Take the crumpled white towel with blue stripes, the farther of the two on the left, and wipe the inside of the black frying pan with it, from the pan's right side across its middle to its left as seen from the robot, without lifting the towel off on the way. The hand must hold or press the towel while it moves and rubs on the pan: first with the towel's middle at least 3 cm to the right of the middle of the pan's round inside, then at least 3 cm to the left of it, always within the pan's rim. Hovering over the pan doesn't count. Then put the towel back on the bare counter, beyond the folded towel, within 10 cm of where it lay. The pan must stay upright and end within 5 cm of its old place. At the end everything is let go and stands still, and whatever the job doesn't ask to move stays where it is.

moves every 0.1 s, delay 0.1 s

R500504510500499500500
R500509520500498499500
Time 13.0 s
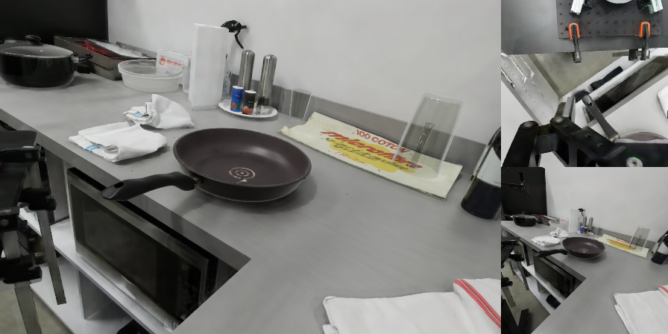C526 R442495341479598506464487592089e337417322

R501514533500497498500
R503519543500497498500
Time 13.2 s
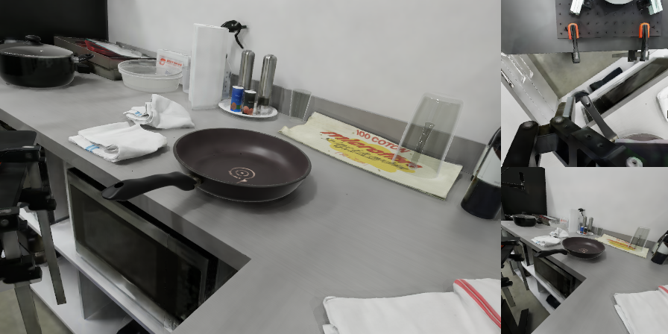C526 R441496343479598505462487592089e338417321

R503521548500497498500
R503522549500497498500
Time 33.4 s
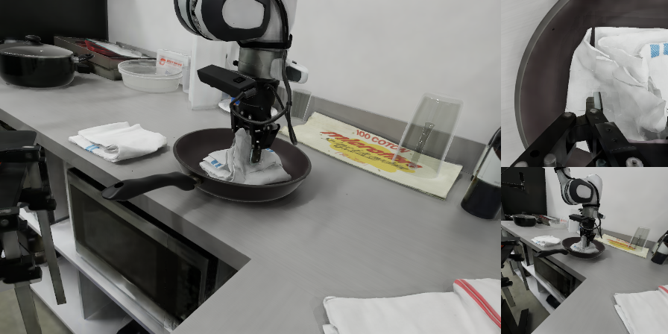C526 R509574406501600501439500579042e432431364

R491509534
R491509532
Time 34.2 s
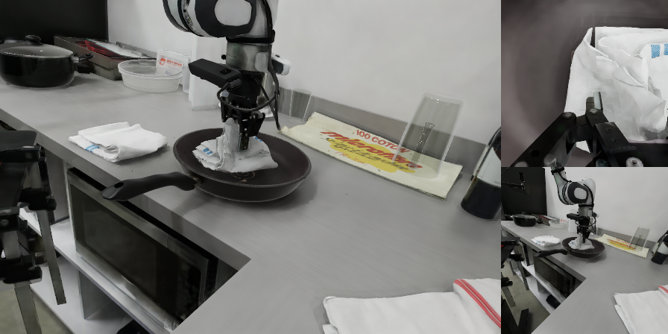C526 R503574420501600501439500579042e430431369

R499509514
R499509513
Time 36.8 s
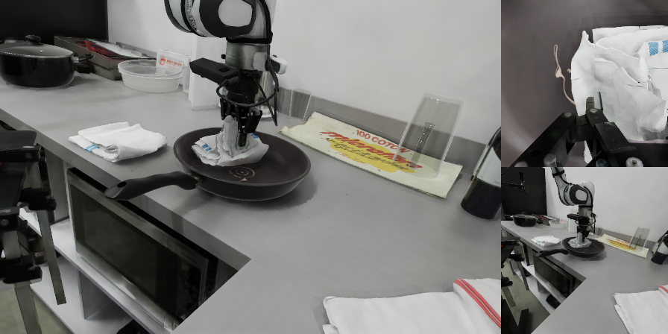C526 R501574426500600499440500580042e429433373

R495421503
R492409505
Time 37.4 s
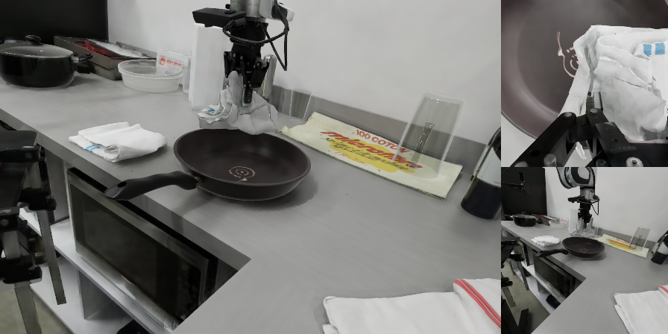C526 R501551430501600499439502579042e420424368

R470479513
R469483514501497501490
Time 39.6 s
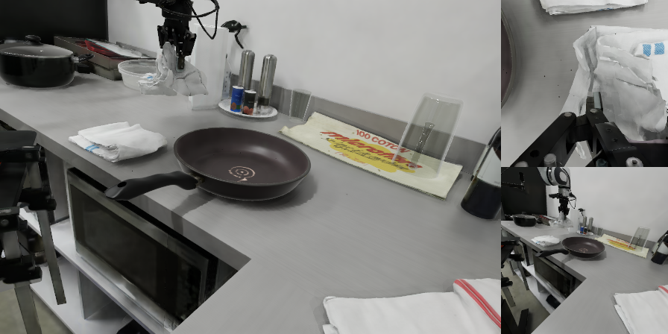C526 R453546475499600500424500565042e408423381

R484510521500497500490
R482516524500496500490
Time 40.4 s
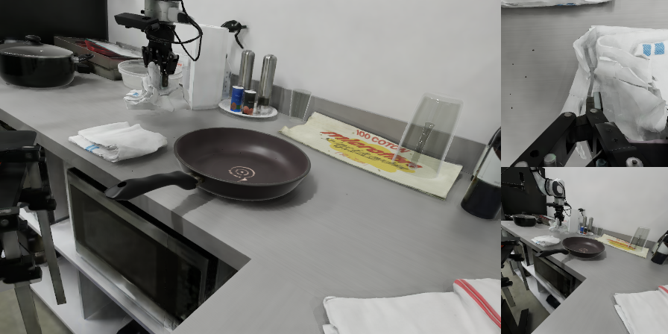C526 R441564486499600498420500560042e410434392

R510516504
R509511503
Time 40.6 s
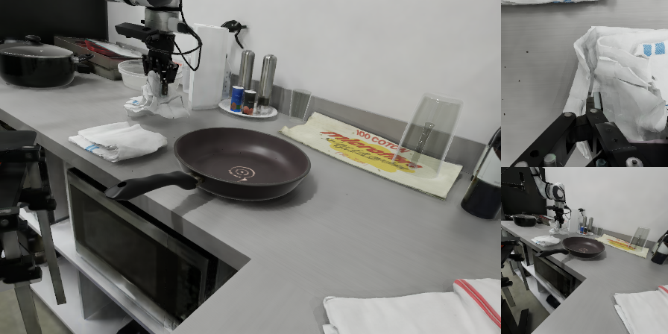C526 R441569486498600498420500560042e411437394

R508508503
R508504503
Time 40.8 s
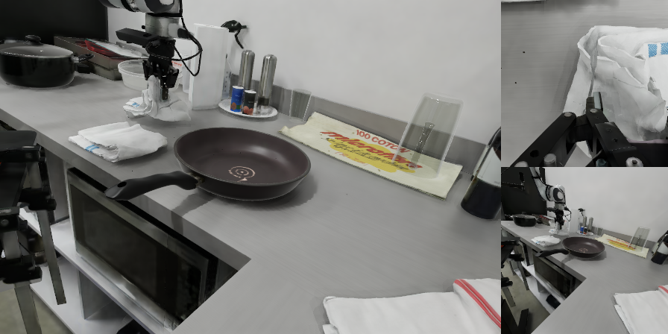C526 R441572486498600498420500560042e411438396

R508502502
R509501502
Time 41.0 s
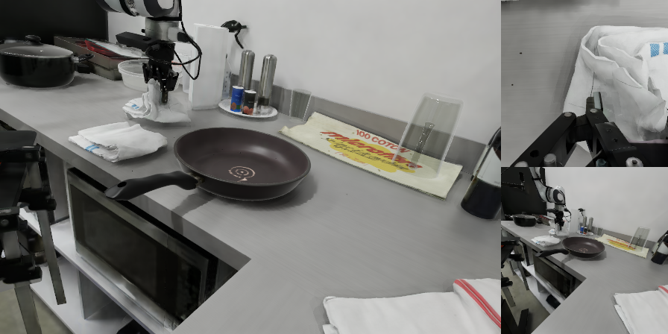C526 R441574486498600498420500560042e412440396

R509502501
R509503500
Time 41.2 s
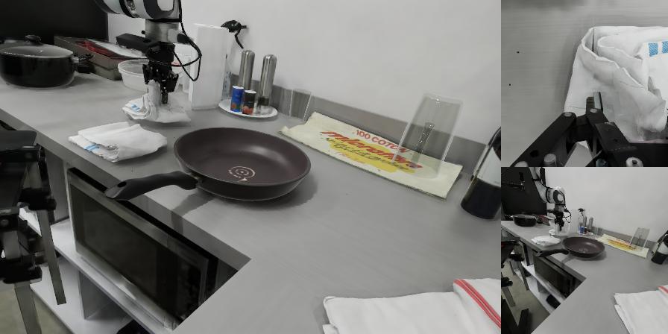C526 R441575487498600498420499560042e412440397

R509504500
R509502499
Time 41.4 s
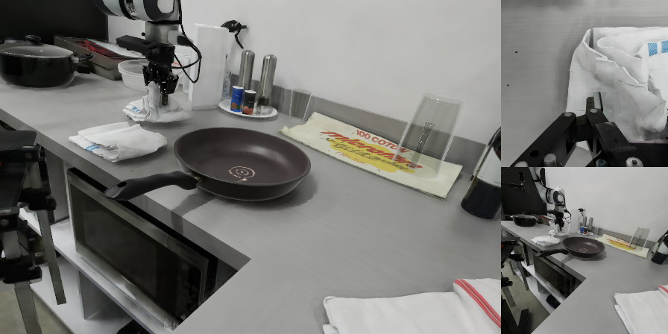C526 R441576487498600499420499560042e412441397

R508500498
R508500498
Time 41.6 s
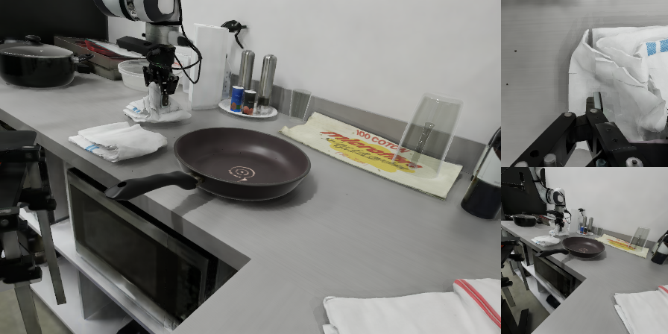C526 R441577487498600499420499560042e412441397

R507500498
R507500498
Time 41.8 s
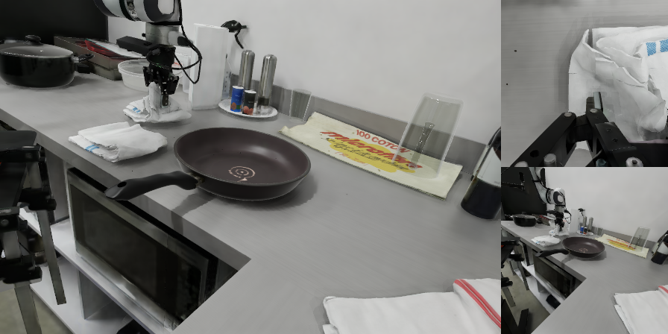C526 R441577487498600499420499560042e412441397

R507500498
R507500497
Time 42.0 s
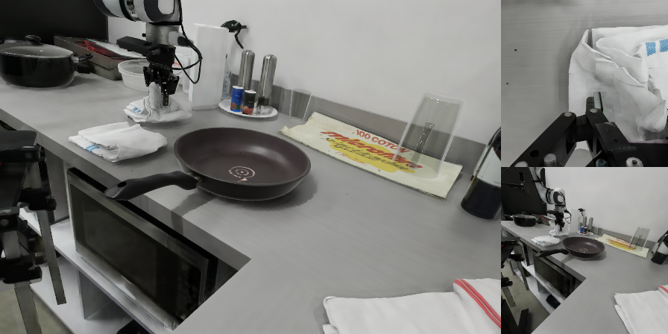C526 R442577487499600499420499560042e412441397

R505500497
R503500497
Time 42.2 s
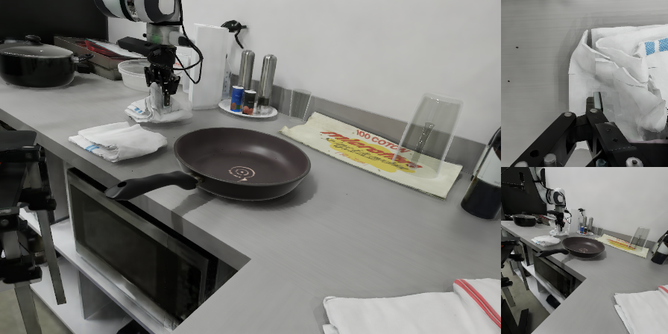C526 R443577487499600500420500560042e412441397

R501500496
R500500496
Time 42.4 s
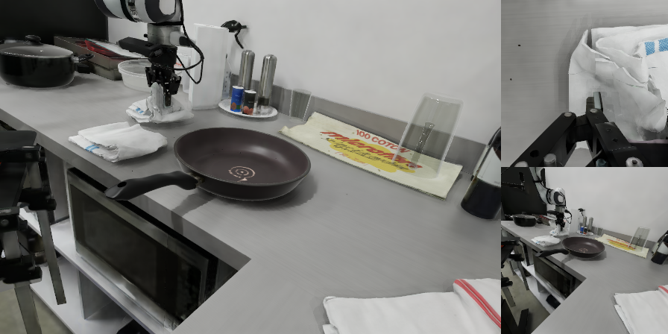C526 R443577487500600500420500560042e412441397

R499500497
R499500496
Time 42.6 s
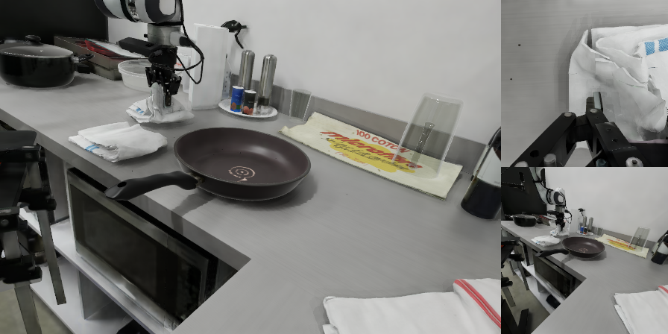C526 R443577487500600500420500560042e412441397

R499499496
R499499496
R499499496
R499499496
R499499497
R499499496499500500540
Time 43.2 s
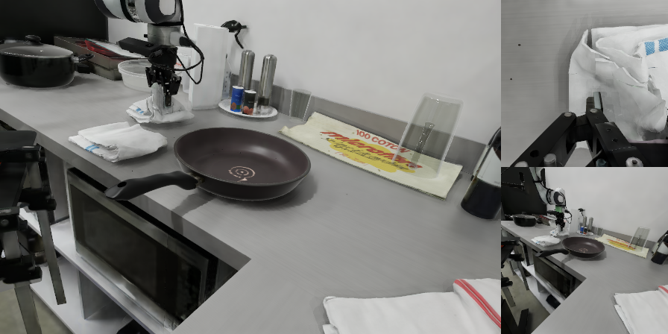C526 R443577487500600500420500560042e412441397

R499499497499500500540
R499499496499500500540
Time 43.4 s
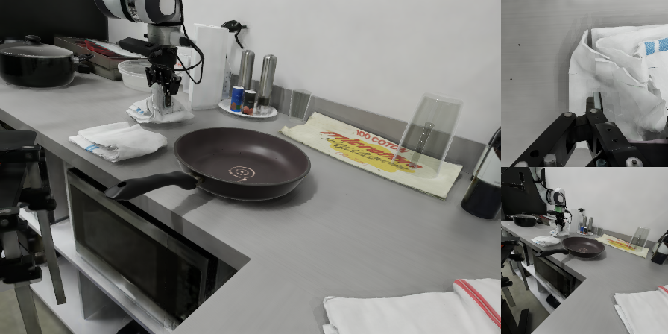C526 R444577487500600500420500560045e412441397

R498498499500500500540
R496496502500500501531
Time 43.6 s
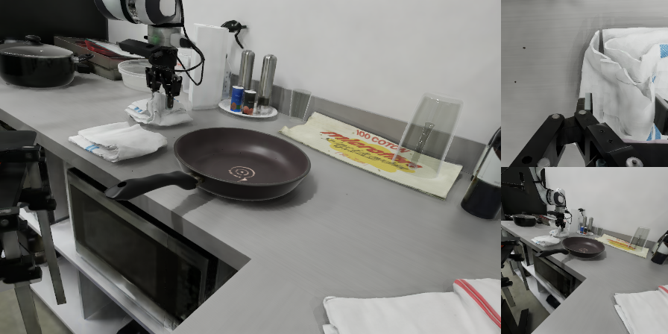C526 R444578486500600499420501560062e412441397

R496495504501500501522
R497495504501500501513
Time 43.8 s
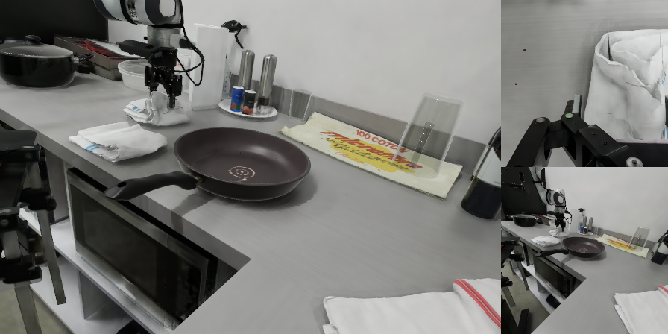C526 R444578486500600499420501560081e412441397

R498495504
R499495503
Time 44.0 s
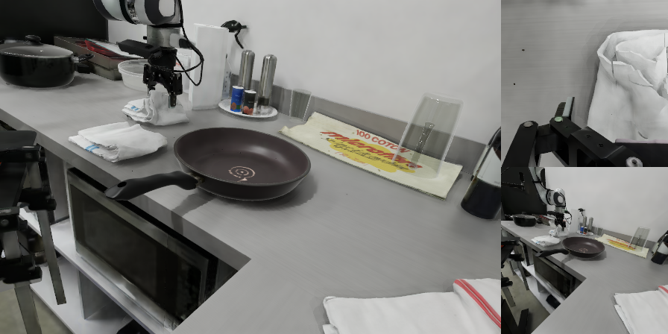C526 R443578486500600499420501560089e412441397

R499495503
R500496502
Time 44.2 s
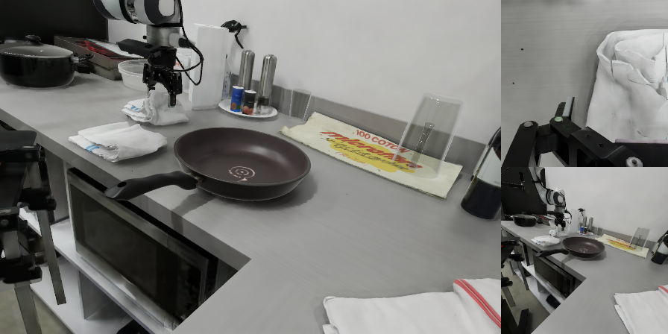C526 R443577486500600499420501560089e412441397

R500498501
hold
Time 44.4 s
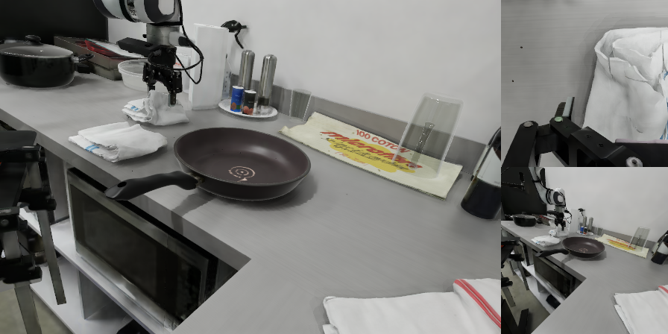C526 R443577487500600500420500560089e412441397

hold
hold
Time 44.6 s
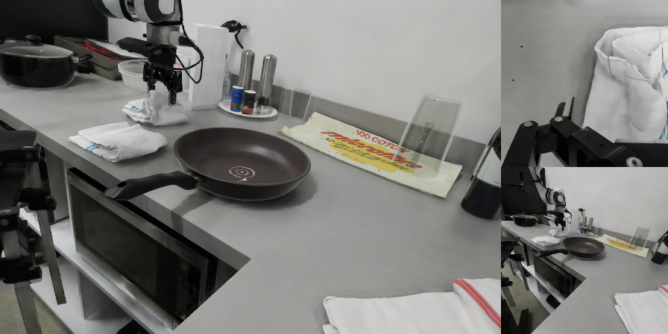C526 R443576487500600500420500560089e412441397

R500491499
R499481500
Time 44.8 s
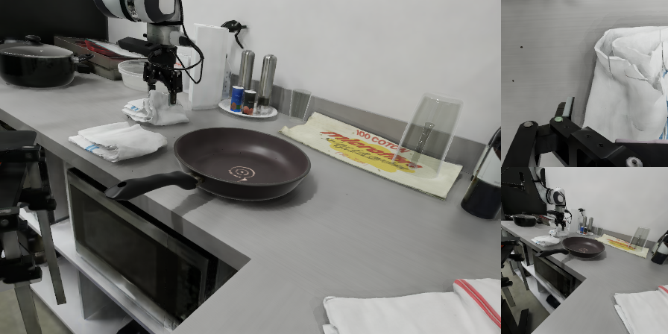C526 R443576487500600500420500560089e412441397

R499462499
R499445498
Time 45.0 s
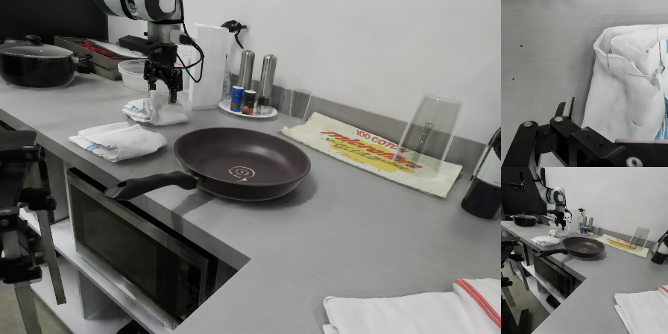C526 R443574487500600501421499561089e412440396

R499435496
R498430494
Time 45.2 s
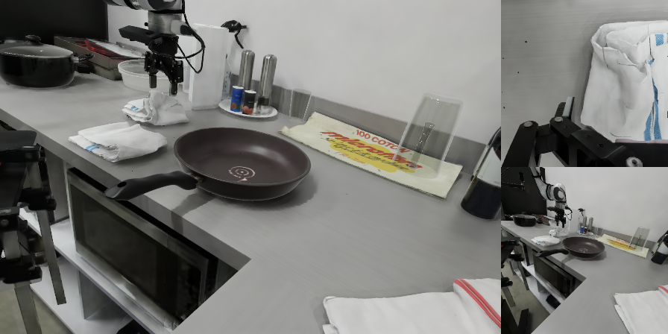C526 R444567488500600501421499561089e411436394

R498443493
R497457492
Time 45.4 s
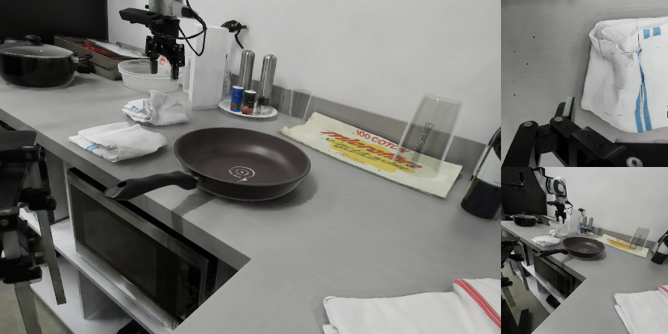C526 R444556489500600501421499562089e409432391

R497478491
R497493492
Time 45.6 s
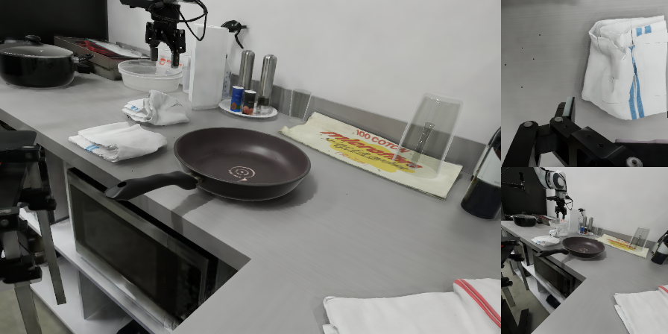C526 R444549489500600501421500562089e407429388

R498501492
R498504493
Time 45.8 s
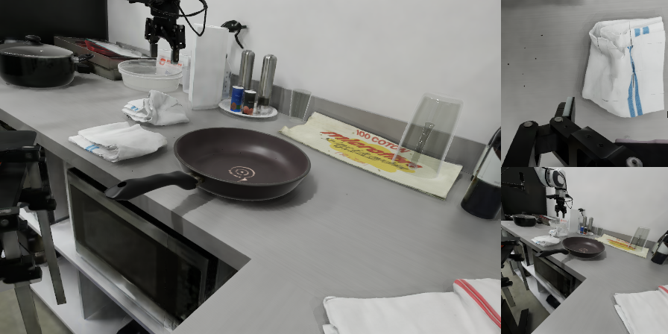C526 R444547488500600501421500562089e407428387

R498503494
R499502495
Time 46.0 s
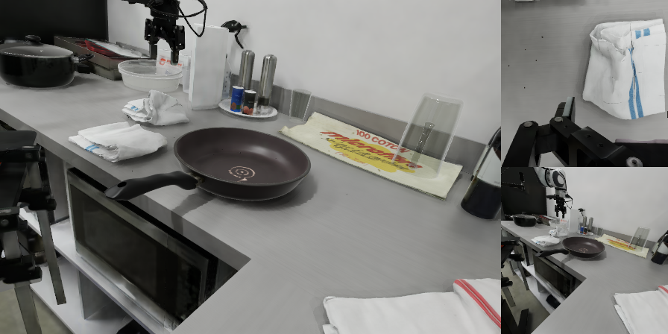C526 R443548488500600500421500562089e407428387

R499501497
R499499498
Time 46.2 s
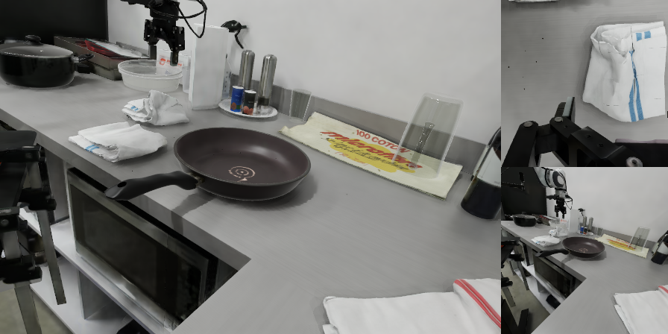C526 R443548487500600500421500561089e407428387

hold
hold
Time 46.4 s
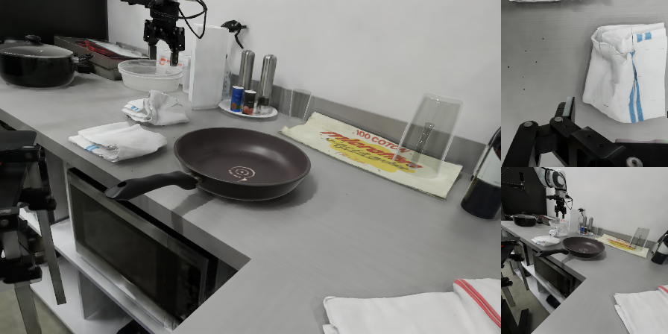C526 R443548487499600500420500560089e407428387

hold
hold
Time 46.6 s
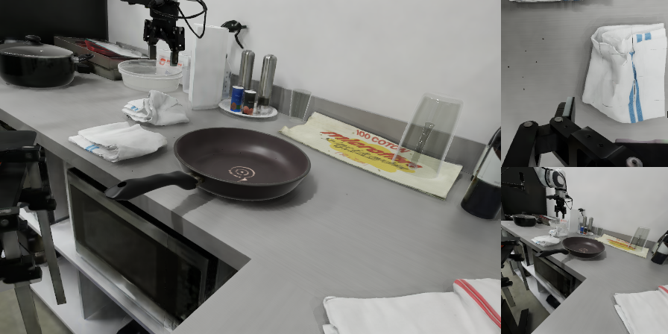C526 R443548487499600500420499560089e407427387

hold
hold
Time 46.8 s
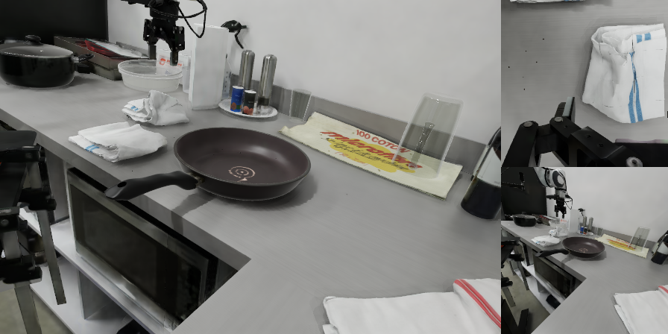C526 R443548487499600500420500560089e407427387

hold
hold
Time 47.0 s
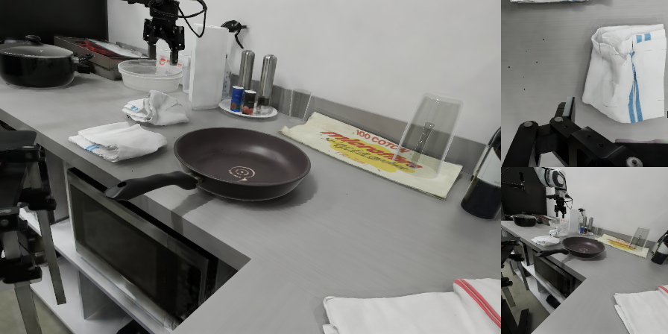C526 R443548487499600500420500560089e407427387

hold
hold
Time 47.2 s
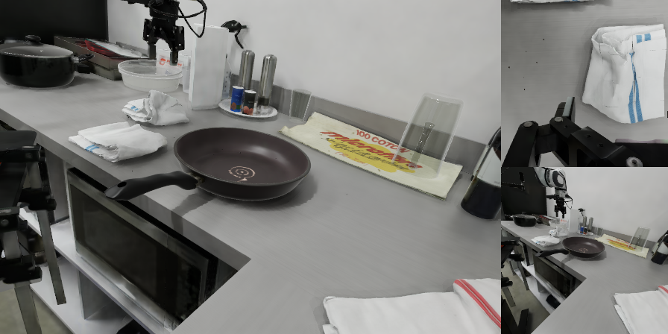C526 R443548487499600500420500560089e407427387

hold
hold
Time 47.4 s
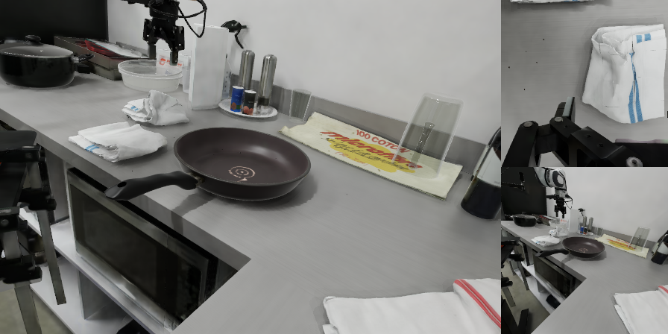C526 R443548487499600500420500560089e407427387

hold
hold
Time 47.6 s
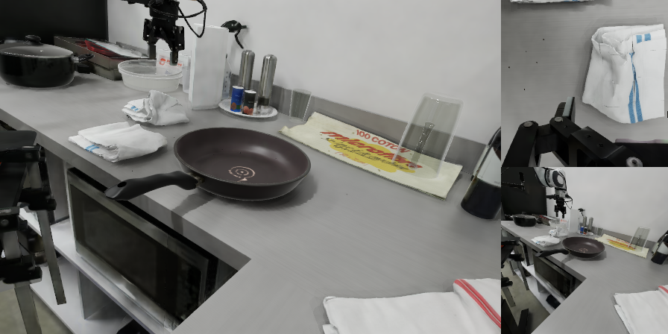C526 R443548487499600500420500560089e407427387

hold
hold
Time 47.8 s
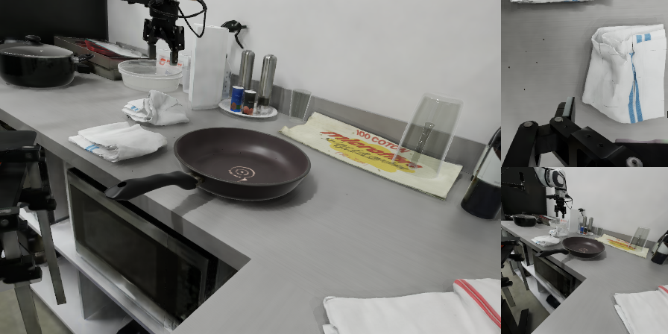C526 R443548487499600500420500560089e407427387

done
